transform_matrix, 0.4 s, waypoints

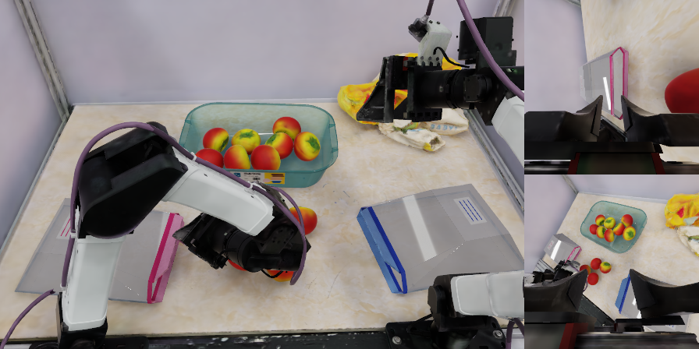R 286 -212 295, 70 54 -46, 44 -84 -33, 87. L 192 140 86, 72 53 -44, -10 -56 -82, 37. Camera -332 30 750, 72 -4 -69, -6 -100 0
right matrix: 0.559 0.438 0.704 0.286 -0.030 -0.838 0.545 -0.212 0.829 -0.326 -0.455 0.295; gripper: 0.087
left matrix: 0.682 -0.097 0.725 0.192 -0.640 -0.559 0.527 0.140 0.354 -0.824 -0.443 0.086; gripper: 0.037

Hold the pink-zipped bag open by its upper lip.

left matrix: 0.687 -0.094 0.720 0.192 -0.635 -0.560 0.532 0.144 0.353 -0.823 -0.445 0.083
